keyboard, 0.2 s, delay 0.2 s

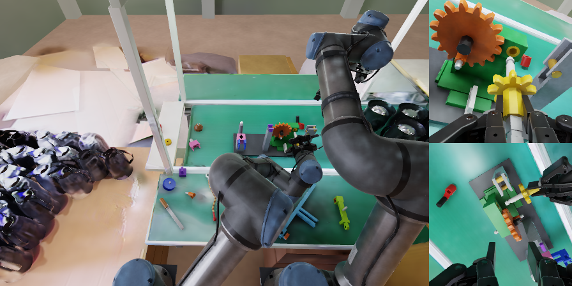R 431 555 732, -17 98 9, -52 -1 -86, 36. L 399 795 662, 21 50 84, 92 -39 0, 21. Camera 914, -1 76 65, 100 1 0

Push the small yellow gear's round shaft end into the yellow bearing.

L> x21
